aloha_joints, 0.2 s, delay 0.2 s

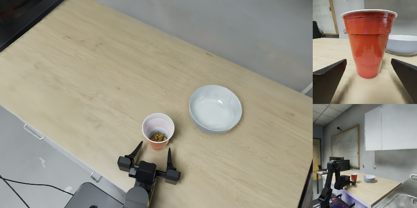R joints 16 104 17 85 0 0, 383 111 47, 96 28 -4, 28 -96 0, 86. Camera 179 -15 756, 42 25 -87, 51 -86 0
[0.283, 1.823, 0.301, 1.481, 0.002, -0.002, 1.00]

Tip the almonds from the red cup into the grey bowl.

[0.283, 1.947, 0.443, 1.481, 0.000, -0.005, 1.00]
